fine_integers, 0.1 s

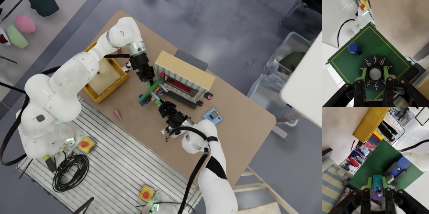R 500 12 159, 13 99 0, -64 8 76, 18. L 539 90 190, -50 -81 -31, 61 -7 -79, 33. Camera 361 -111 1267, 11 8 -99, 59 -81 0
50021,1195,15934,-5331,18084,17270,1836,53900,9039,19043,13654,21264,-18294,3254

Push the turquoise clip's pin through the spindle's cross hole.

50118,1327,16080,-5361,18070,17288,0,53907,9044,19039,13653,21261,-18294,32
